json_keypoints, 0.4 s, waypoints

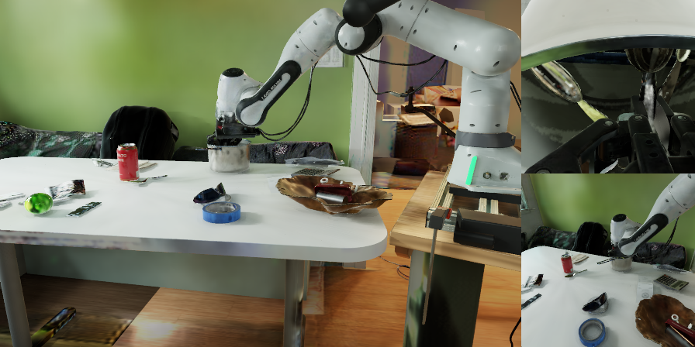R 842 -5 57, 37 -29 -88, 65 76 2, 14. Camera -30 1141 352, 51 -83 -25, -85 -52 0
{"arm": {"points": [798.0, 29.5, 162.6, 831.5, -18.2, 56.4, 853.4, 7.6, 57.1]}}

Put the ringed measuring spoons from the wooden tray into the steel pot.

{"arm": {"points": [795.4, 30.2, 160.3, 832.7, -12.5, 54.0, 845.6, 2.7, 54.3]}}
